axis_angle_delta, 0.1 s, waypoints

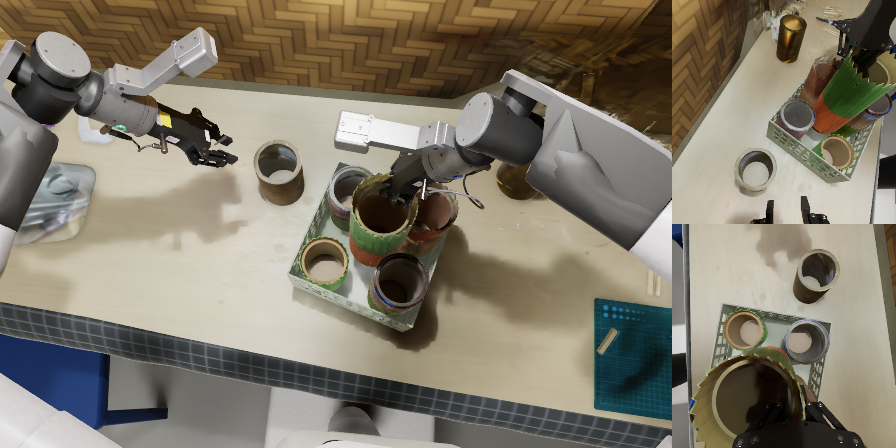R 441 6 308, 6 36 -93, 99 -14 1, 10. L 478 265 312, 8 -59 -80, -93 -34 16, 30. Camera 173 61 1010, 27 3 -96, 10 -100 0

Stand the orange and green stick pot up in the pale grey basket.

right position: 0.0 0.0 -0.7; rotation: 0.86 0.51 -0.01 0.4; gripper: 0.0
left position: 0.0 0.0 0.0; rotation: 0.29 0.03 0.96 0.2; gripper: 3.0
